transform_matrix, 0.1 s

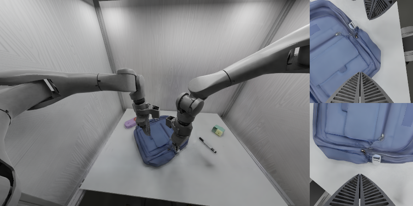R 326 -103 153, 1 1 -100, 60 -80 0, 0. L 396 65 203, -7 -14 -99, -98 19 4, 0. Base. Camera 46 26 675, 83 0 -55, -1 -100 0
right matrix: 0.801 0.598 0.010 0.326 0.598 -0.801 0.006 -0.103 0.012 0.001 -1.000 0.153; gripper: 0.000
left matrix: -0.181 -0.981 -0.073 0.396 -0.971 0.190 -0.145 0.065 0.156 0.045 -0.987 0.203; gripper: 0.000
base: 0.000 0.000 0.000

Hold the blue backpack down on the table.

right matrix: 0.801 0.599 0.010 0.327 0.599 -0.801 0.006 -0.103 0.012 0.001 -1.000 0.153
left matrix: -0.182 -0.981 -0.073 0.396 -0.971 0.191 -0.145 0.065 0.156 0.044 -0.987 0.203
base: 0.010 0.002 0.000
